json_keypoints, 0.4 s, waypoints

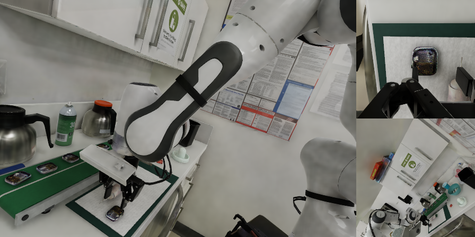R 409 302 43, 1 -1 -100, 89 45 0, 56. Camera 35 532 432, 69 -69 -23, -63 -72 29
{"arm": {"points": [408.4, 303.6, 163.4, 375.3, 285.5, 43.3, 443.3, 319.5, 43.5]}}

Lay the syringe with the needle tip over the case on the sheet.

{"arm": {"points": [476.5, 258.0, 180.3, 442.2, 240.3, 60.6, 508.6, 276.1, 60.0]}}
